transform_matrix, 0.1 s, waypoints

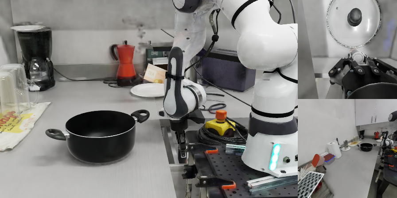R 173 -431 -116, -15 1 -99, 1 100 1, 41. Camera 392 891 577, -5 -95 -32, -100 6 0
matrix: -0.989 0.007 -0.148 0.173 0.006 1.000 0.007 -0.431 0.148 0.006 -0.989 -0.116; gripper: 0.041

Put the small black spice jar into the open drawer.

matrix: -0.990 0.006 -0.143 0.180 0.006 1.000 0.003 -0.430 0.143 0.002 -0.990 -0.125; gripper: 0.001
